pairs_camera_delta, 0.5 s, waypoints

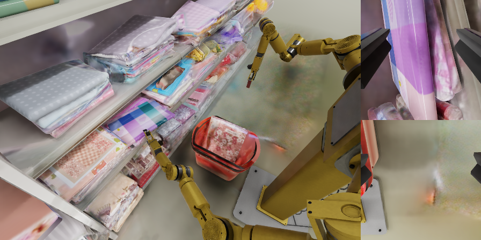R 499 -257 1250, 2 67 75, 54 -64 55, 91. L -199 96 1035, -43 -32 84, 19 88 44, 64. Camera 1337, 0 -67 -74

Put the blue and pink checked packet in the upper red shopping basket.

L: position x=-22 y=-11 z=+27 rotation rx=-0.5 ry=-0.5 rz=+0.0 grip=+2
